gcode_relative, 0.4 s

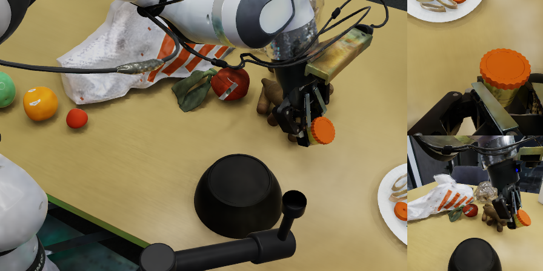R 428 -341 142, -9 -37 -93, -99 16 3, 39. Camera -214 -512 863, 56 34 -75, 52 -86 0

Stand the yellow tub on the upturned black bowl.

G91 G1 X-38.6 Y32.6 Z-1.6 A-23.1 B3.7 C-0.6 S0.3
